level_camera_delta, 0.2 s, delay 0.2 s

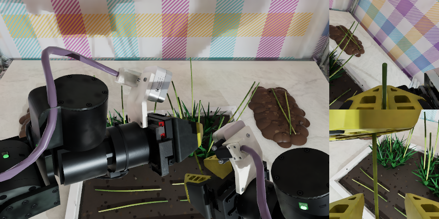R 57 373 211, -64 42 64, 74 11 66, 39. L 46 307 245, 87 23 44, 48 -58 -66, 3. Camera 585, 0 73 68, 100 0 0

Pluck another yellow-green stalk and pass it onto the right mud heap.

R490497504501497502501 L500500500500500500497
